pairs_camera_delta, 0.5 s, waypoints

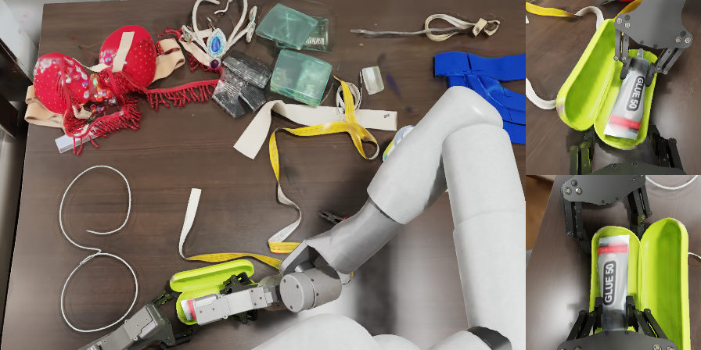R -66 236 1079, -55 25 80, -26 -96 12, 27. L -149 259 1084, 71 -27 65, 55 79 -26, 65. Camera 1125, 0 -32 -95

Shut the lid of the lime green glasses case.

R: position x=-1 y=+0 z=+3 rotation rx=+0.0 ry=+0.1 rz=+0.2 grip=+15 | L: position x=+0 y=+0 z=+0 rotation rx=+0.0 ry=+0.0 rz=+0.1 grip=-17
